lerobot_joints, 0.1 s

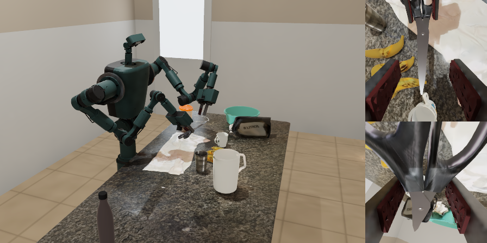R joints 124 -124 46 97 -9 -101 -17, 385 -1 146, 46 42 -78, -85 47 -25, 35. L joints -142 -107 118 -94 -46 121 67, 429 95 226, -13 -49 -86, -77 60 -22, 41. Camera 948 -1679 847, -32 88 -34, 94 34 0
{"right_j1.pos": 123.8, "right_j2.pos": -124.4, "right_j3.pos": 45.9, "right_j4.pos": 96.6, "right_j5.pos": -8.7, "right_j6.pos": -101.3, "right_j7.pos": -17.5, "right_grip.pos": 41, "left_j1.pos": -141.7, "left_j2.pos": -107.0, "left_j3.pos": 117.7, "left_j4.pos": -94.3, "left_j5.pos": -46.3, "left_j6.pos": 121.5, "left_j7.pos": 66.6, "left_grip.pos": 47}

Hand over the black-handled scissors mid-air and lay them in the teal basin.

{"right_j1.pos": 123.5, "right_j2.pos": -125.5, "right_j3.pos": 46.5, "right_j4.pos": 95.8, "right_j5.pos": -9.5, "right_j6.pos": -101.0, "right_j7.pos": -18.3, "right_grip.pos": 0, "left_j1.pos": -141.3, "left_j2.pos": -106.7, "left_j3.pos": 117.5, "left_j4.pos": -94.5, "left_j5.pos": -46.2, "left_j6.pos": 121.4, "left_j7.pos": 66.7, "left_grip.pos": 48}
